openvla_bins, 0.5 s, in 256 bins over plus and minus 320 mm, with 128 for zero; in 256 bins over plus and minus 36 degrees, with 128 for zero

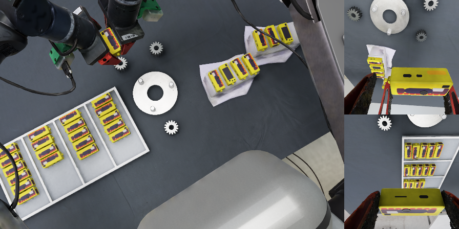R -127 -165 666, -28 36 89, 49 85 -19, 60. L -139 -156 665, 34 0 94, -51 -84 18, 87. Camera 919, 0 -18 -98

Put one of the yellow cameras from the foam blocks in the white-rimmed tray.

128 128 128 128 128 128 137 128 128 127 128 128 128 244
